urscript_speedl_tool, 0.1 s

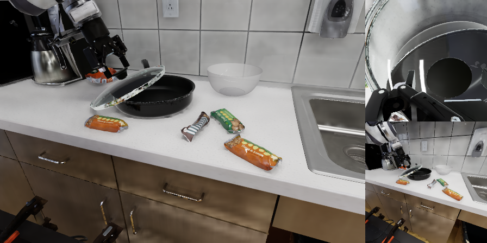R -209 186 701, 40 91 -3, 40 -14 91, 87. Camera 293, -1 47 88, 100 2 0

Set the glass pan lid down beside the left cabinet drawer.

speedl(in_tool([0.000, 0.000, 0.000, 0.00, 0.00, 0.00]), a=5)
rq_move(12)
